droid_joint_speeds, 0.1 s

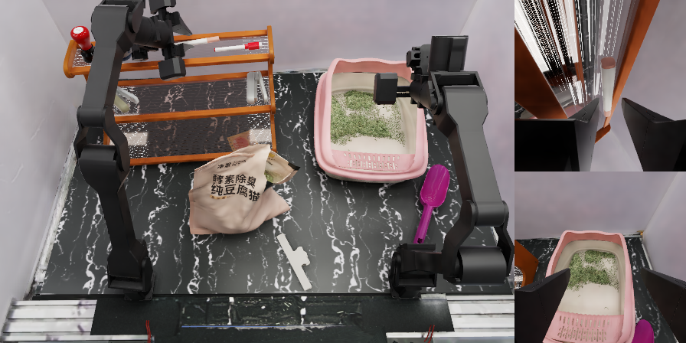R joints -1 69 74 -44 0 0, 353 -313 291, 78 -2 -62, -2 -100 0, 86. L joints -6 115 130 -64 25 -102, 490 179 312, 56 -49 -67, 80 11 59, 26. Camera -270 -11 951, 53 4 -85, 0 -100 -4

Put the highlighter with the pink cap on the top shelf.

[0.00, 0.00, 0.00, 0.00, 0.00, 0.00, 0.00, 0.00, -0.06, 0.04, 0.05, -0.01, 0.01, 0.70]
